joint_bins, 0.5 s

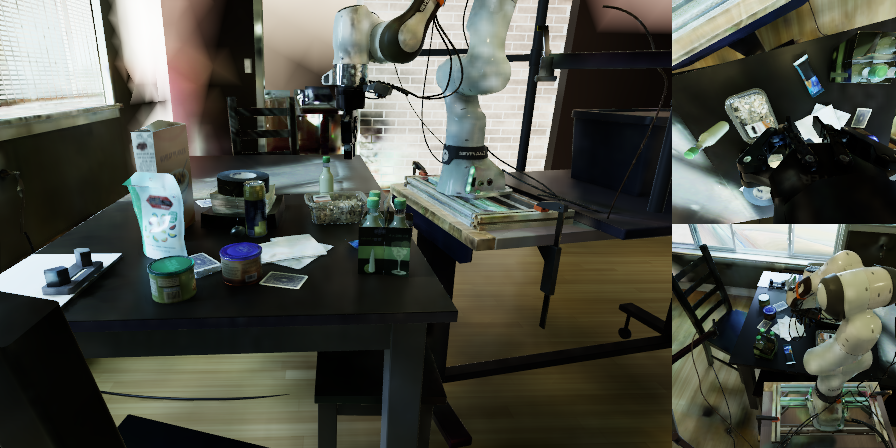R joints 7 -17 6 -159 4 143 33, 368 79 222, 1 2 -100, 38 92 2, 44. Camera 649 1162 402, -21 -93 -32, -98 22 0

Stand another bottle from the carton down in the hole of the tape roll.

140 136 144 137 135 128 150 128
